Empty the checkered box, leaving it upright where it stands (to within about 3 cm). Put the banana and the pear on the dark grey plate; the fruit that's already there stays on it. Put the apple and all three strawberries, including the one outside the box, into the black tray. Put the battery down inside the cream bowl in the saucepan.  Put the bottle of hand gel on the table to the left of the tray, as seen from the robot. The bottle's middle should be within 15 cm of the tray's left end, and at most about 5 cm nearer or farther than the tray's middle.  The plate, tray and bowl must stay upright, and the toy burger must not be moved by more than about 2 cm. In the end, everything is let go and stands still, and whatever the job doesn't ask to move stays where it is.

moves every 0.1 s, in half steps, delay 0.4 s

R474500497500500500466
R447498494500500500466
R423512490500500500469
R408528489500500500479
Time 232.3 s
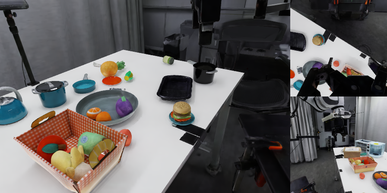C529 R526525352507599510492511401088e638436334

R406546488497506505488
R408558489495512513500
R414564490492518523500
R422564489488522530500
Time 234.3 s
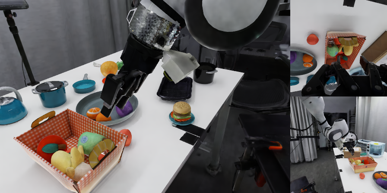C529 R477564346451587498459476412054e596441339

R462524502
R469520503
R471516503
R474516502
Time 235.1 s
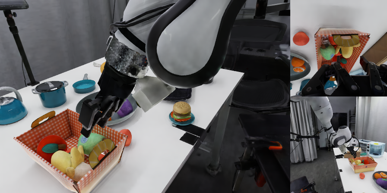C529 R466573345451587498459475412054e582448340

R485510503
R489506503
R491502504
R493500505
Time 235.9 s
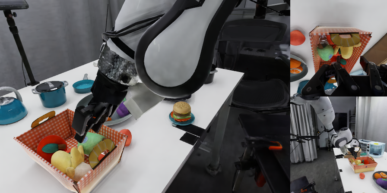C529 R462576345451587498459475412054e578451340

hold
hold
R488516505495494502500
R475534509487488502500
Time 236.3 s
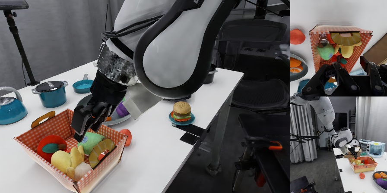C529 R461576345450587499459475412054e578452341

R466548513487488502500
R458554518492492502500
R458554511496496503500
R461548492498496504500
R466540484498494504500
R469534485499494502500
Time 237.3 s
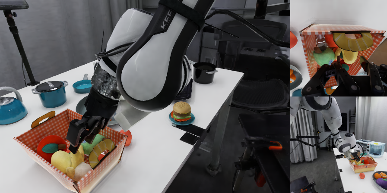C529 R455588347450586492462470413054e569460350

R488514498
R487514500
R490512501
R490512501
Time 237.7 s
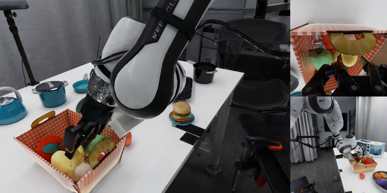C529 R452591346450586491462469413054e566464350

R490512501
R490508501
R493506501
R495502502
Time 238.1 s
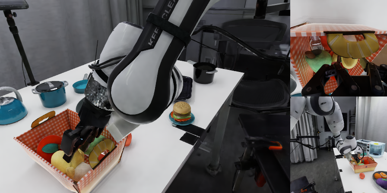C529 R451594345450586491462469413054e564466350

hold
hold
hold
hold
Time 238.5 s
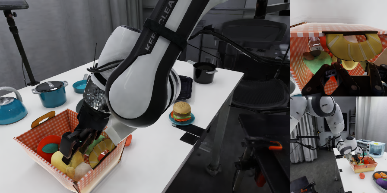C529 R450595345450586491462469413054e563467350

hold
hold
hold
hold
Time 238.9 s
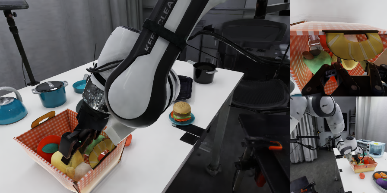C529 R450595345450586491463470412054e563467350

R502500501500500500460
R502500501500500500460
R502500501500502500460
R502500501500502500460
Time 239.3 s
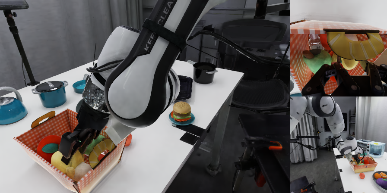C529 R450595346450586491464470412054e563467350

R502500501500502500468
R501500498500502500473
R501500498499502502474
R501500498499502502474
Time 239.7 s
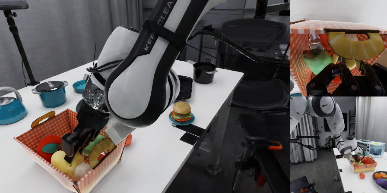C529 R450595346450586491464470412027e563467350

hold
hold
R504500497
R504498497
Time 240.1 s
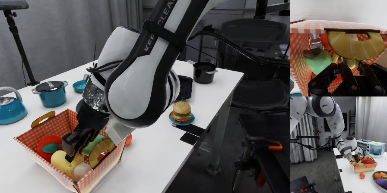C529 R450595346449586492464470411026e563467350

R504498497
R504498497
hold
hold
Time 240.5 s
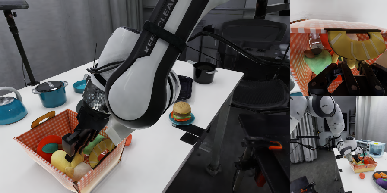C529 R450595346449586492464470412026e563467350

R500476509
R498454520
R495418534502498492490
R494388545503496486490
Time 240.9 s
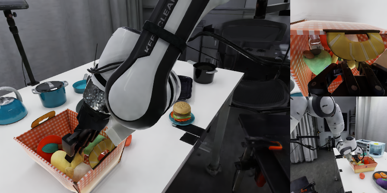C529 R450595346449586492464470412026e563467350

R494366561503496481490
R494354570504498480490
R500376580507498479490
R506402590509498480490
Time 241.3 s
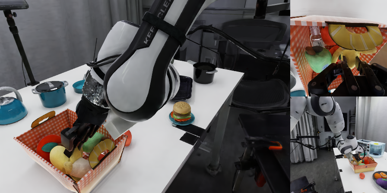C529 R449589349450586492463470412026e566464350

R512442595509496480490
R514472599508496481490
R515496602508496481490
R516508604508494481490
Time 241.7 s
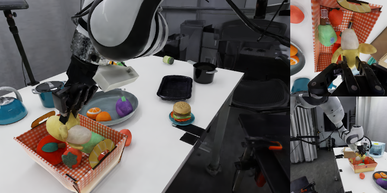C529 R448571358456590492462473412026e573456349

R513516605510494482490
R510520603509492484490
R510524603509492484490
R509524605509492484490
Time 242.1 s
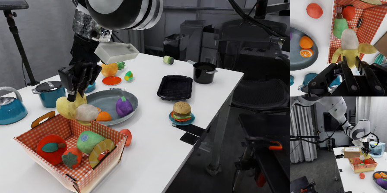C529 R450566372463593493459477412026e575455351

R508522607510492482490
R508522607510492482490
R508520607508492481490
R508522607508492481490
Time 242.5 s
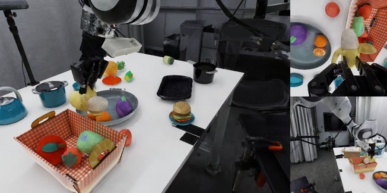C529 R454569386469595495458481411026e574457355

R509522610510492482490
R509522610510492482490
R509522610510492482490
R509522608510492482490
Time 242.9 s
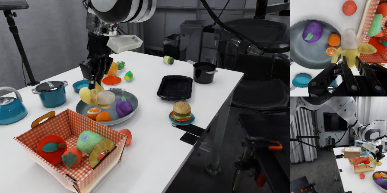C529 R457572399476597496457486411026e572461359

R510522610510492482490
R510522610510492482490
R510524610509492480490
R510526610509492480490
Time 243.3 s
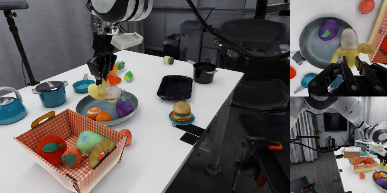C529 R460575415482598497457490410026e569467365

R509536608510494482490
R507546604509494487490
R503538577508494489490
R501546557508492490490
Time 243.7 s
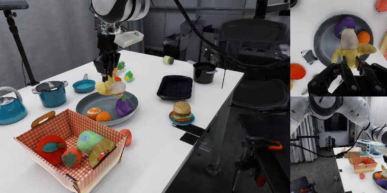C529 R463579429489599498458494410026e566474370

R499548543507492492490
R500548534507492492490
R500534530507494492490
R499530522508494493490
